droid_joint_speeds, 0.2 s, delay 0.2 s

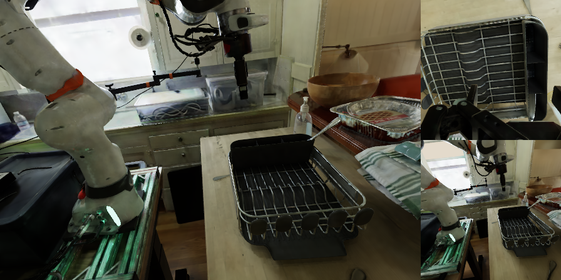R joints -3 -25 12 -138 0 119 21, 435 58 354, 8 -6 -100, 24 97 -4, 85. Camera 288 -539 519, 5 90 -44, 99 -10 -11

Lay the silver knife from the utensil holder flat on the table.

[-0.02, 0.61, -0.06, 0.25, 0.10, 0.74, -0.18, 0.00]
